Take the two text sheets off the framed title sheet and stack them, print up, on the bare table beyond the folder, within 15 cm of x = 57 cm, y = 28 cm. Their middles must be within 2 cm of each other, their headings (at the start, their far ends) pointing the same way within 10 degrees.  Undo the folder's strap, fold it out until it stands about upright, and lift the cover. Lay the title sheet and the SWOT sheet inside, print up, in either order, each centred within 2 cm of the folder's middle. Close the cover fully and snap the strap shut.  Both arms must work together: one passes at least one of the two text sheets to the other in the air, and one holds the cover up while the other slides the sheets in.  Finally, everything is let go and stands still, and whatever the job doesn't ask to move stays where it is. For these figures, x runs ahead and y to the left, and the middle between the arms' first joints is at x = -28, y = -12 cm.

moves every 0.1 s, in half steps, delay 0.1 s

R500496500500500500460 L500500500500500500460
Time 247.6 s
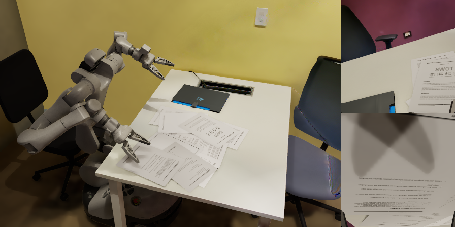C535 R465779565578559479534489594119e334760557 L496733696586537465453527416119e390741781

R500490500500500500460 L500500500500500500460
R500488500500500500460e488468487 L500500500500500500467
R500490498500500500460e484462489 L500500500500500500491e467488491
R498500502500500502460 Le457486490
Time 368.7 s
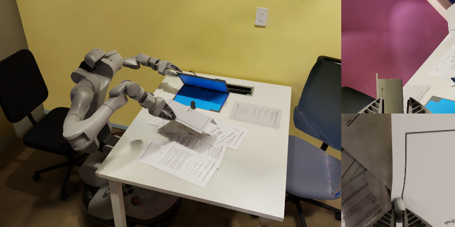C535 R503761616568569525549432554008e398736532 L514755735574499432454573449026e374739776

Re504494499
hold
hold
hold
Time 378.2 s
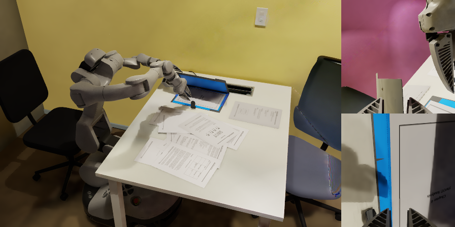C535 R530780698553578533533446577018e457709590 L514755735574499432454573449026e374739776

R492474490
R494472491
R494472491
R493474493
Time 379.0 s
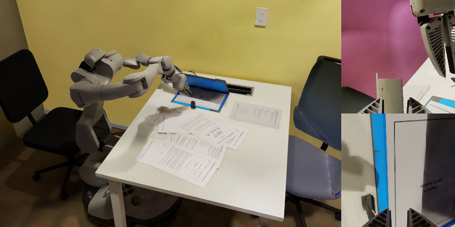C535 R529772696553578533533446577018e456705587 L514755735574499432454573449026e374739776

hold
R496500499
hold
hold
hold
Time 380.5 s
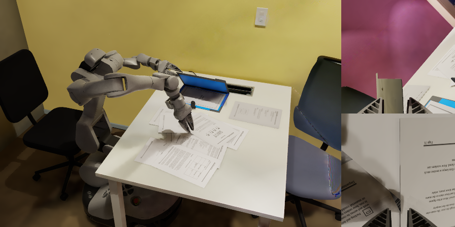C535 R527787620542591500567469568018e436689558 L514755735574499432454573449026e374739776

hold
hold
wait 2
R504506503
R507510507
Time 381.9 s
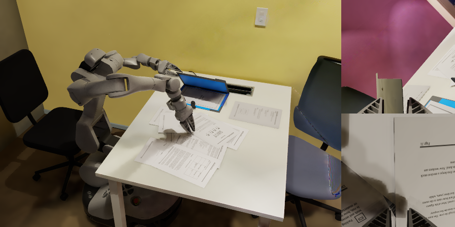C535 R529790622542591501566468568018e438690559 L514755735574499432454573449026e374739776

R506506501
R506508499
R506508499
R504508499
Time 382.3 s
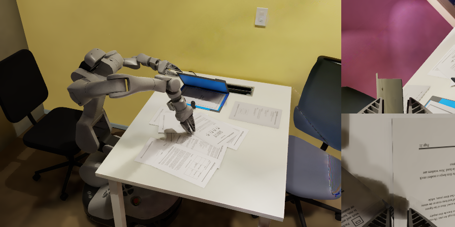C535 R529791623542591502566468568018e439691559 L514755735574499432454573449026e374739776

R505508497
R505508497
R504506499
R506504499
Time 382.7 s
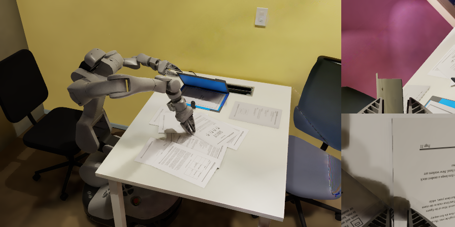C535 R529792623542591502566468568018e439691560 L514755735574499432454573449026e374739776

R506502499
R506502501
R504502499
R501504496
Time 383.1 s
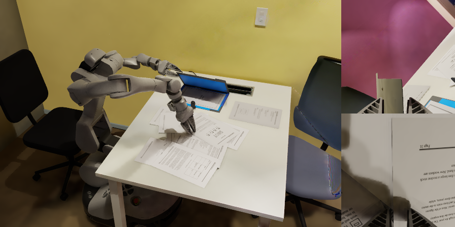C535 R530792623542591501566468568018e440692560 L514755735574499432454573449026e374739776

R499504496500500500495
R499504496500500500495
R499506496498500500494
R497506495
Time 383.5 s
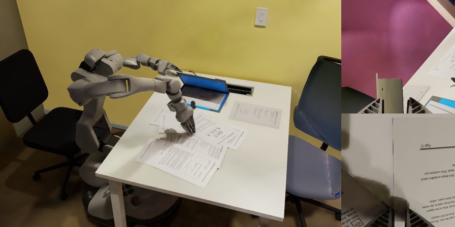C535 R530792622542591502566468568012e439692559 L514755735574499432454573449026e374739776

R499504496500500500489
R500502498500500500490
R500502498500500500492
R500504498500500500492
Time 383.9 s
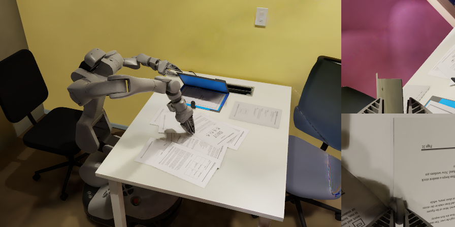C535 R529793622542591502566468568009e439692559 L514755735574499432454573449026e374738776

R500504498498500500492
hold
hold
hold
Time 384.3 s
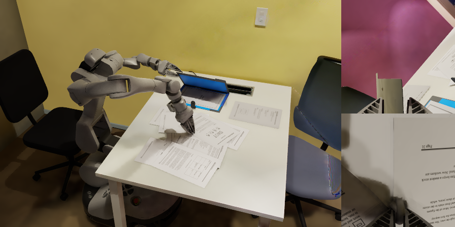C535 R529793622542591501566468568009e439692559 L514755735574499432454573449026e374738776

hold
R500496498507500493492
R500488498515500485492
R498488498520500480492
R499490496523500478492
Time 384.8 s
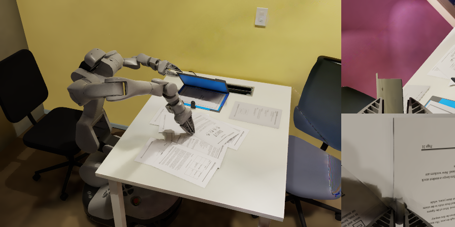C535 R529792622549587508563459566009e435693554 L514755735574499432454573449026e374738776

R501490494523502478492
R501490496523502478492
R500492498523502478492
R498492498525502478492
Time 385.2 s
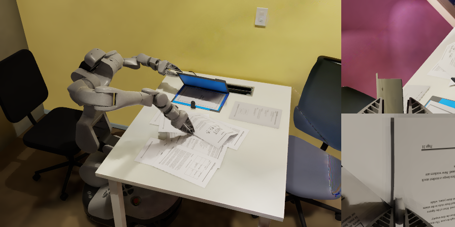C535 R529790622562576521555440558009e424698543 L514755735574499432454573449026e374738776

R499482496514502489492
R499474496
R504464501
R502462502
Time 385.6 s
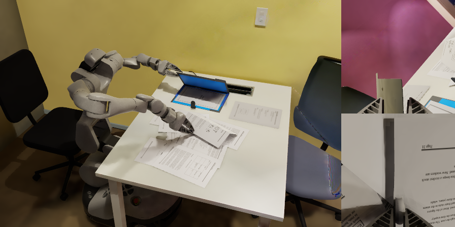C535 R529788621567570526551432552009e417702538 L514755735574499432454573449026e374738776

R502462502
R502472502
R502472502
R502468502
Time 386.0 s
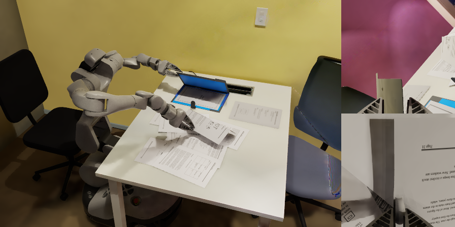C535 R529782621567569526551432552009e415700538 L514755735574499432454573449026e374738776

R502462502
R502462500
R504462501
R504472501
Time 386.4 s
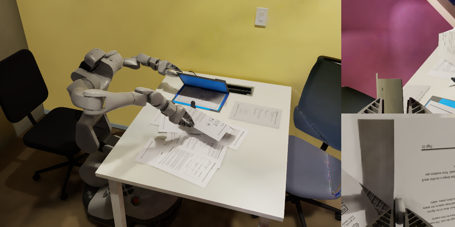C535 R529777622567570526551432553009e414698538 L514755735574499432454573449026e374738776

R504482501
R502490500
R502492500
R502492500
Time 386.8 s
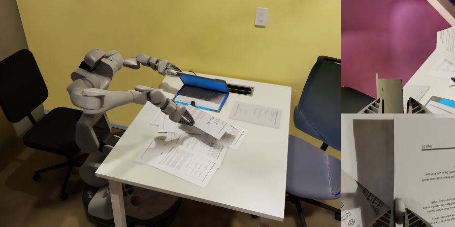C535 R529775622567569526551432553009e414697538 L514755735574499432454573449026e374738776

R502494500
R502494500
R502494500
R502496500
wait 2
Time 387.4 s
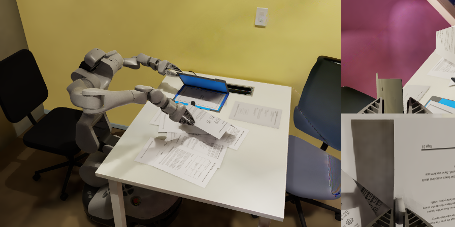C535 R529774622567569526550431552009e414697538 L514755735574499432454573449026e374738776

hold
R500494510498496502492e509496506
R503478535491490504492e533484521
R503460570484482509492e563472543
R489446608479474512492e585466564
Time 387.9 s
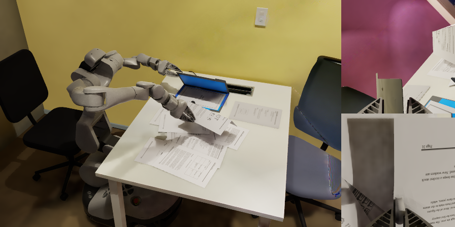C535 R530769627565572526549435558009e419694542 L514755735574499432454573449026e374738776

R469436637477470514492e592464581
R448434651478466516492e590468593
R433438646483466515492e576478592
R432450619487472512492e556486576
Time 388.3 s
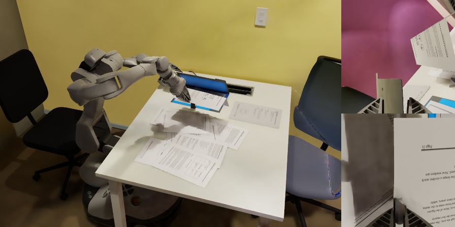C535 R523753654552581527540449576009e435687557 L514755735574499432454573449026e374738776

R450474576492482509492e533494549
R478496530497492504492e514500521
R495504507
R498504502
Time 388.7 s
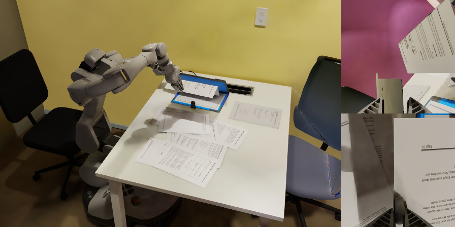C535 R515747667545584529534454582009e441685566 L514755735574499432454573449026e374738776

R500504502
R500504502
R500504502
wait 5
R511510508e512510511
R537538538498500500492e541536543
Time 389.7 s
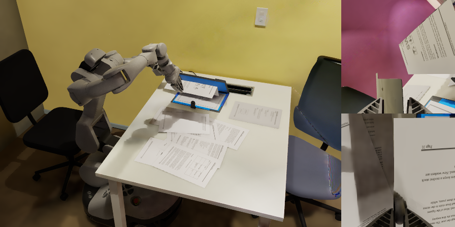C535 R515748668545584529534454582009e443687568 L514755735574499432454573449026e374738776

R560572577496500499492e569570583
R557600613e577600615
R537610634e565612627
R516598625503500507492e542602618
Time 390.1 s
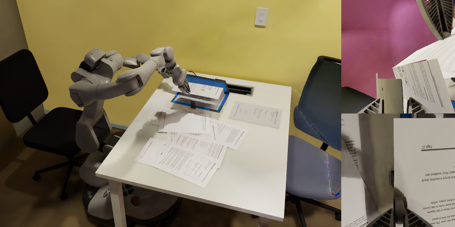C535 R527762684547584527533455583009e453699582 L514755735574499432454573449026e374738776

R499568589503500507492e521570582
R494532540e507532536
R496508509
hold
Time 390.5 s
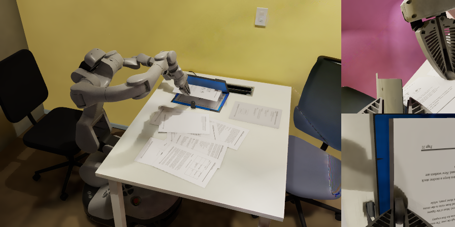C535 R528773698544585529534455582009e458712597 L514755735574499432454573449026e374738776

R505498497
R503498496
R502500498
hold
R504510503
R505522507498500500492
R506530511e499484516
R506528513498500502492e498476518
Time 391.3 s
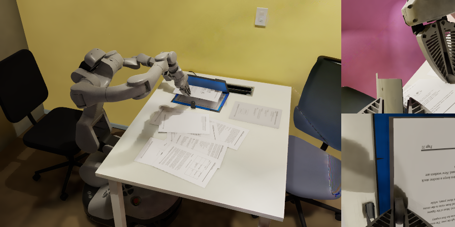C535 R528776699544585528534455583009e458713598 L514755735574499432454573449026e374738776

R506516511
R502518511498498502492
R500522510
R500524510498500502492e499490516
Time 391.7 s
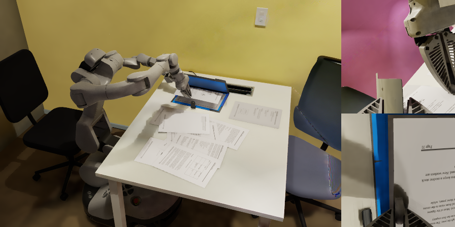C535 R530780701544586526534457583009e458711601 L514755735574499432454573449026e374738776

R500522508e499486516
R501506506
R499508504498500502492
R499512504
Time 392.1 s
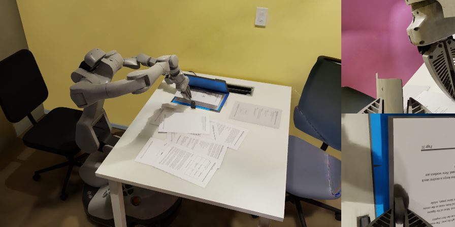C535 R530783703544586526535458584009e458710603 L514755735574499432454573449026e374738776

R497514504
R497516504498498502492
R499516504e497492514
R499514504498500502492e498490512
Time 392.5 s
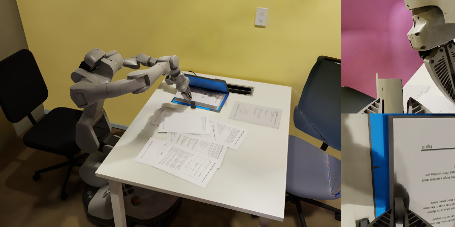C535 R530786703543587524535459584009e458710605 L514755735574499432454573449026e374738776

R499504504
R497506504
R498508502
R500508502498500502492
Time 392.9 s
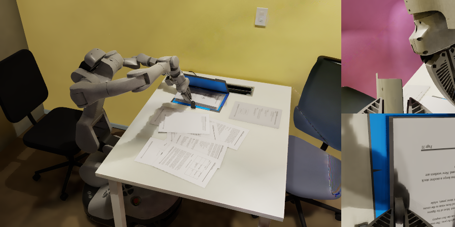C535 R531787704543587524535460585009e458710607 L514755735574499432454573449026e374738776

R500508502
R496510501
R496508499
R498508500
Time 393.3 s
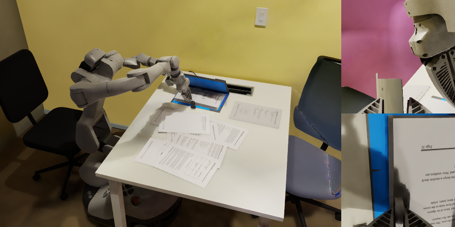C535 R531788704543587523535461585009e458710608 L514755735574499432454573449026e374738776

R498510500
R498510502
R498508502
R498508502
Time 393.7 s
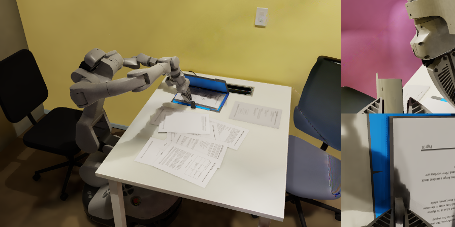C535 R531789704543587523535461585009e458711608 L514755735574499432454573449026e374738776

R500508500
R500508500
R500508500
R500506500
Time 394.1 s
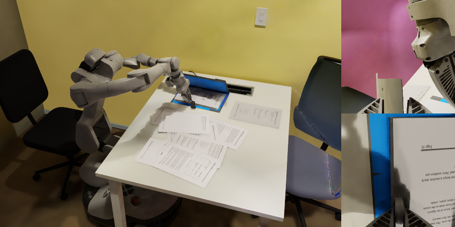C535 R531790704543588523535461585009e458711609 L514755735574499432454573449026e374738776

R500504500
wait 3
R502500502500500500514
R503498505500500502505
R501498504500500502509
